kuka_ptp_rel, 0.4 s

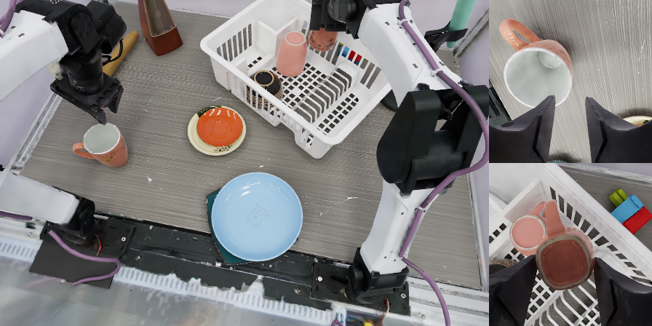R joints 18 116 109 -28 7 4, 543 -148 208, 80 13 -58, 18 -98 2, 58. L joints -9 82 72 -80 -23 -84, 232 300 148, 5 38 -93, 97 -25 -5, 33. Camera -98 -68 715, 43 8 -90, 19 -98 1

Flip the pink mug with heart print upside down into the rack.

R: PTP_REL {A1 0.04, A2 0.07, A3 0.05, A4 0.05, A5 0.02, A6 0.04}
R: GRIP(17.3)
L: PTP_REL {A1 0.11, A2 0.19, A3 0.14, A4 0.05, A5 0.08, A6 0.16}
L: GRIP(31.6)
